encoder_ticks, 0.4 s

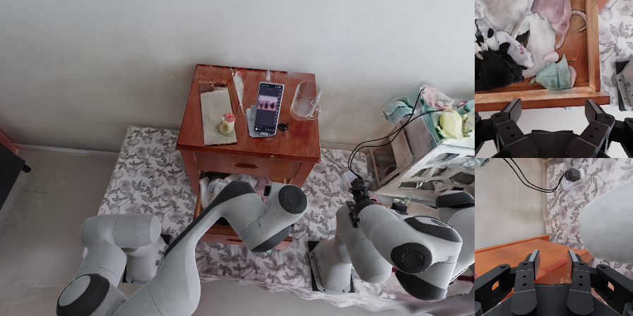R joints 104 -95 13 -160 -33 57 133, 115 -348 338, 67 -4 -75, -74 4 -67, 35. L joints 5 -55 -68 -118 -44 90 -86, 42 -87 254, 9 5 -99, -16 -99 -6, 80. Camera -192 24 1133, 48 0 -88, 4 -100 2
3226,962,2197,228,1674,2700,3562,35,2107,1420,1275,710,1550,3077,1069,80

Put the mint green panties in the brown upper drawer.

3226,962,2197,228,1674,2700,3562,35,2107,1429,1276,709,1550,3059,1064,80
